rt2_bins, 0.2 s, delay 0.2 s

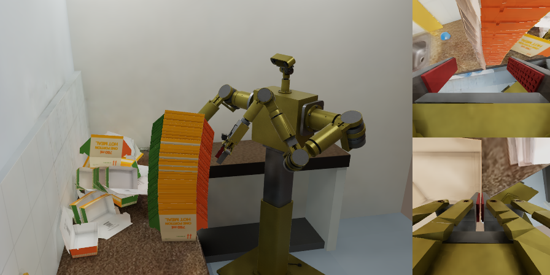R 485 -288 66, -4 33 -94, -93 -36 -9, 2. L 558 92 402, 53 -26 -80, -61 -77 -16, 83. Base. Head -15 30. Camera 1586 1218 1065, -61 -71 -34, -76 65 0

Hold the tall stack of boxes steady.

0 128 128 128 128 128 128 252 148 118 121 109 106 124 0 128 128 128 128 128
